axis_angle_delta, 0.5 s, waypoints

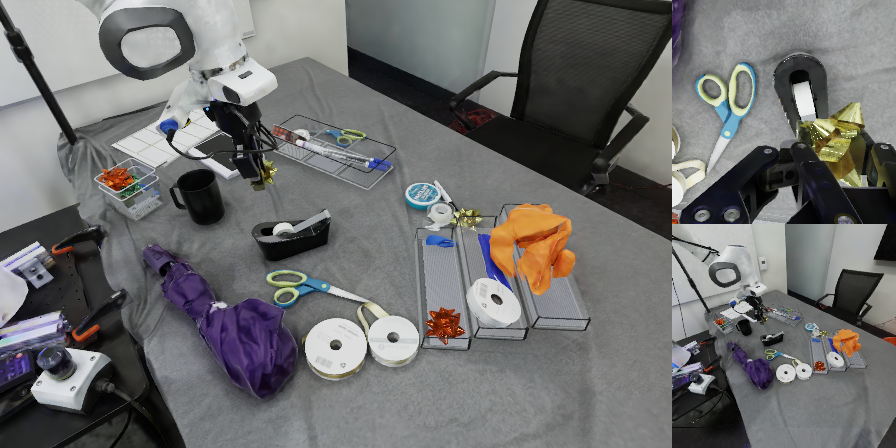R 495 -136 180, 7 -6 -100, 54 84 -1, 33. Camera 285 -726 614, 39 63 -68, 82 -57 -6

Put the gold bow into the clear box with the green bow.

position: -3.4 5.7 1.2; rotation: 0.01 -0.73 -0.69 1.4; gripper: 0.0
